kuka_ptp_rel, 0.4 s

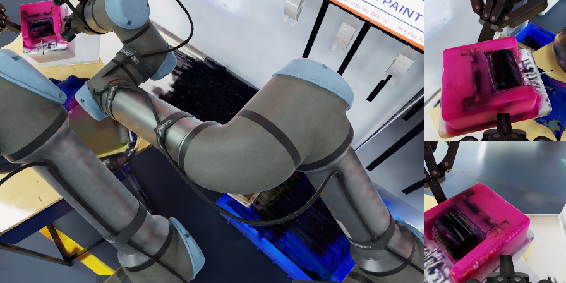R joints -41 -137 -74 -13 98 -7, 666 403 1008, 38 65 -66, 86 -51 0, 0. L joints -43 -136 -52 -112 62 143, 638 529 1013, 2 -67 -75, -100 -3 -1, 0. Camera 44 39 1903, 33 1 -94, 2 -100 0

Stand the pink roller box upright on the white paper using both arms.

R: PTP_REL {A1 -0.01, A2 -2.19, A3 2.66, A4 -0.30, A5 -1.61, A6 1.42}
R: GRIP(0.2)
L: PTP_REL {A1 -1.15, A2 -4.98, A3 8.11, A4 -3.38, A5 1.01, A6 0.97}
L: GRIP(0.0)
